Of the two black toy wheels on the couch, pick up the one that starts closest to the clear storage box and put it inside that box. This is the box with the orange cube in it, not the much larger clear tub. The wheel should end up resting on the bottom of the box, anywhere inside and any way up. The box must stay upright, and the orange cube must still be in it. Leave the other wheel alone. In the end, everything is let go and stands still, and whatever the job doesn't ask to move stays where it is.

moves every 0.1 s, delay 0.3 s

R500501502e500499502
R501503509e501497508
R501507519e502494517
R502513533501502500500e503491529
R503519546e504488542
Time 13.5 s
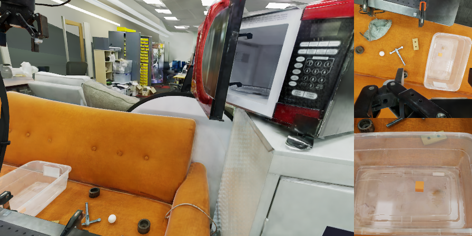C520 R386508384491599488400491499087e394449273

R504525558500503500500e505486555
R505532568499504499500e506486568
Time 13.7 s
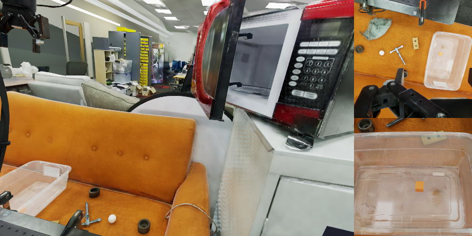C520 R386509386491599489400491499087e394448275

R506539577499505499500e507489579
R507549584499505499500e508493588
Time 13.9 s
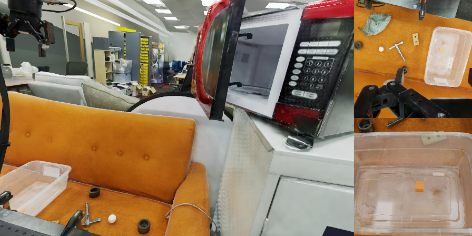C520 R386512392490599490400490499087e394447279

R507559589499505498500e508500596
R507571591500505498500e507508601
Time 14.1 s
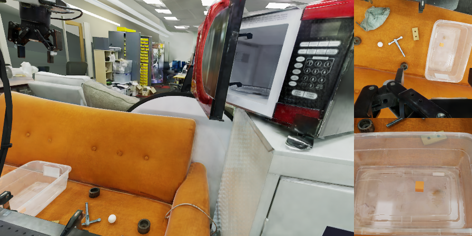C520 R386517401490599491401490501087e395445287

R507582591500505497500e506517605
R507593589500506497500e504527607
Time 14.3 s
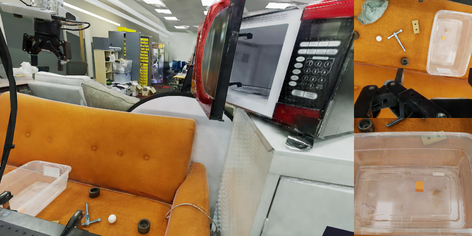C520 R387525412489599492401490503087e396444298

R507603585500506496500e503538607
R507613579500506496500e502548605
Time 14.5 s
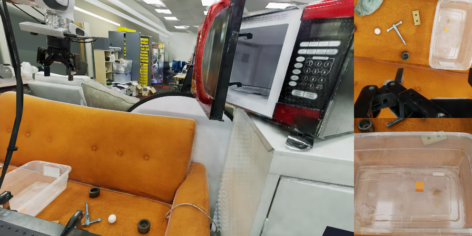C520 R387536424490599493401490505087e397444312

R507621572500505496500e501559601
R505586552500504497500e500547572
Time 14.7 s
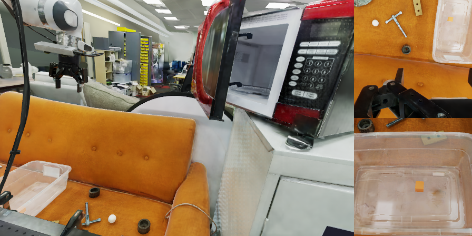C520 R388550436490599494401491508087e397447326

R506590546501504496500e499553566
R506597541502504496500e498560562
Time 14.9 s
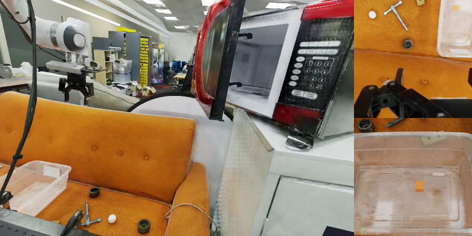C520 R389568446491599494401492510087e397453340

R506613536502504495500e497571563
R506629528502504495500e496582563
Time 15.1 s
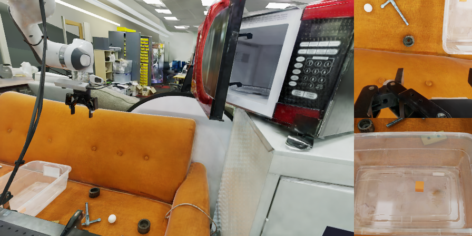C520 R389584452492599494401492512087e397461352

R506635520502503495500e496589558
R506632512502503495500e495591549
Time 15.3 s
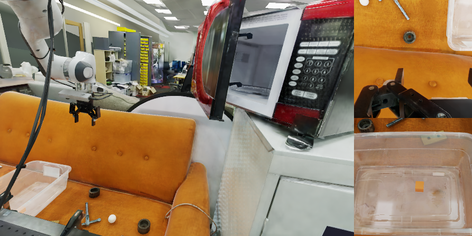C520 R389598457493600495401493514087e397468360

R506623504503502496500e495589539
R506612499503502496500e495585529
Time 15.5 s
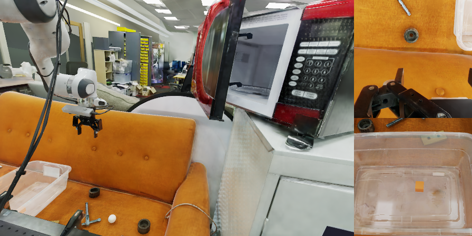C520 R390617459494600496401495515087e397479369

R506600495503502496500e495578521
R505588492503502496500e496571514
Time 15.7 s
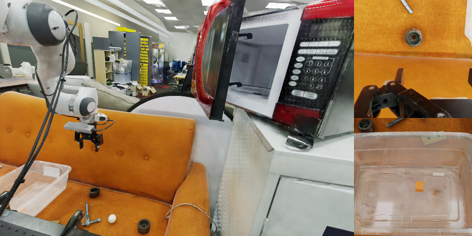C520 R390637458496600496401496516087e397492376

R505575492503501497500e496562509
R504561493503501497500e496552505
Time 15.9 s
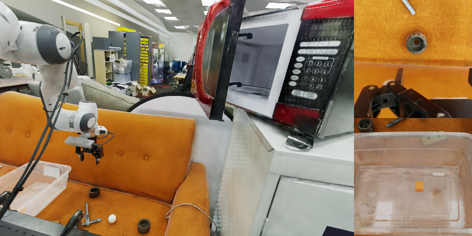C520 R391655455497600497401497517087e396503380

R504546496503501497500e496541502
R504530501502501497500e497529501
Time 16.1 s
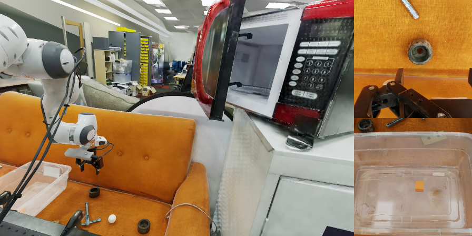C520 R391668452497600497402498518087e396513382

R503516506e497517500
R503506509
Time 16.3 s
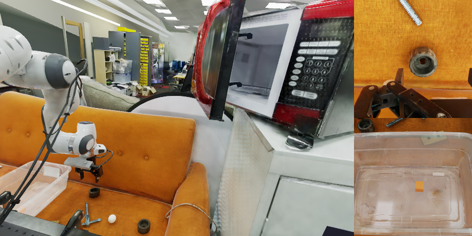C520 R391677449498600498402498518087e395520383

R504501510
R504500508
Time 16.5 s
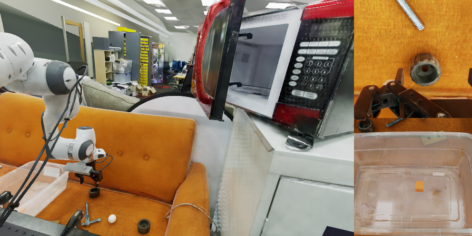C520 R391682447499600498402499518087e395524383

R504501506
R504501505
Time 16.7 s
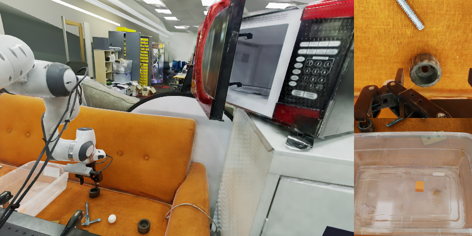C520 R391683448499600499402499518087e395525383

R503501504
R501502502
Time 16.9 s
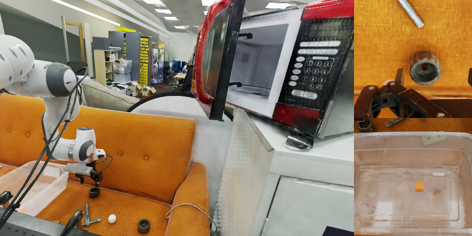C520 R391683449499600499402499518087e395525383

hold
hold
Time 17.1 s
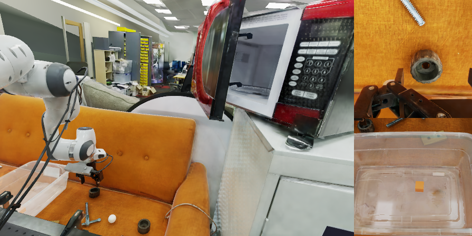C520 R392683449500600499402500518087e395526383

hold
hold
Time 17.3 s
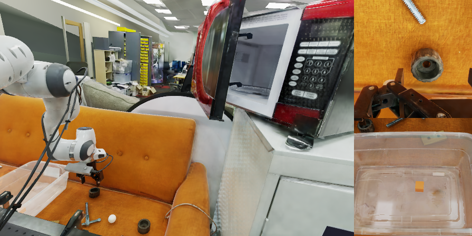C520 R392683450500600500402500519087e395526383

hold
hold
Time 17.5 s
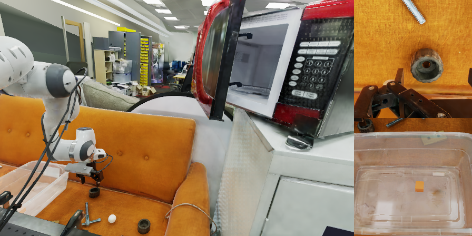C520 R392683450501600500402501519087e394526383

R503512504
R505522509
R507529512
R506527511
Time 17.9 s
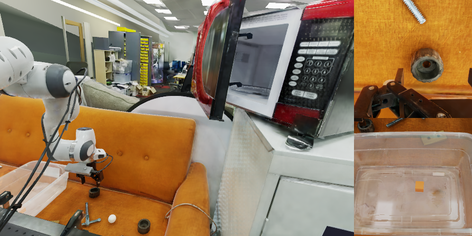C520 R392684450501600500402501519087e394527383

R504526508
R502523506
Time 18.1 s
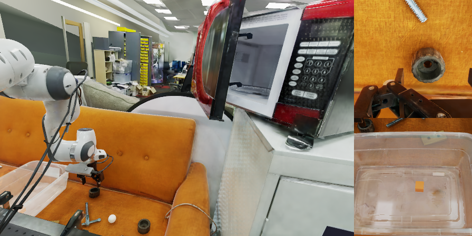C520 R393686451501600499402501519087e395529383

R501520505
R501517504
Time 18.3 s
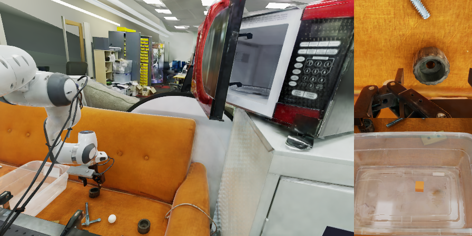C520 R394690452501600499402501519087e395534383

R501514504
R501512503
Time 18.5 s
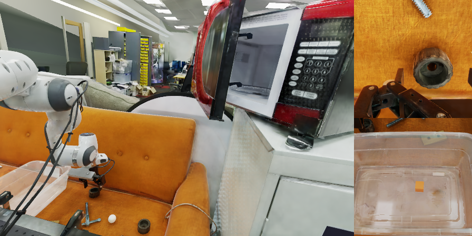C520 R394693452501600499402502519087e395538382

R501511503
R501511503
